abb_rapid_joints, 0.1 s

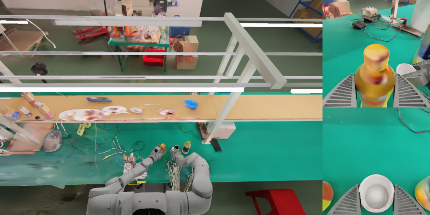R joints -28 -18 -149 -55 139 25 -15, 549 -220 47, 59 2 -81, 3 -100 0, 70. L joints 68 12 59 -56 -29 0 8, 543 -93 134, 67 -48 -56, -58 -81 0, 79. Camera -59 -32 1576, 62 -3 -79, -3 -100 2
T_ROB_R: MoveAbsJ [-27.8,-17.5,-148.8,-55.3,138.8,24.6,-14.5], vmax, fine, tool0;
T_ROB_R: g_MoveTo 70.1;
T_ROB_L: MoveAbsJ [68.5,12.1,59.5,-55.9,-28.9,0.1,7.6], vmax, fine, tool0;
T_ROB_L: g_MoveTo 78.9;

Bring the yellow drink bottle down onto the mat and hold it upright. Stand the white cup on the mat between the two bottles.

T_ROB_R: MoveAbsJ [-28.2,-17.3,-148.7,-54.4,138.9,24.2,-14.2], vmax, fine, tool0;
T_ROB_R: g_MoveTo 63.5;
T_ROB_L: MoveAbsJ [68.5,12.0,59.5,-55.7,-29.1,-0.1,7.6], vmax, fine, tool0;
T_ROB_L: g_MoveTo 71.8;
